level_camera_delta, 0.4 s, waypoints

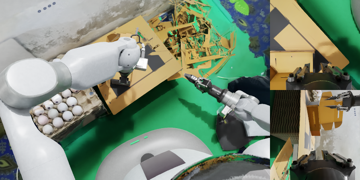R 236 1015 359, -82 11 56, -10 -99 5, 17. L -45 984 329, -5 100 4, -13 3 -99, 29. Camera 1245, 0 96 27, 100 0 0

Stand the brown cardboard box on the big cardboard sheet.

R500500500500500500501 L531433442500500499501
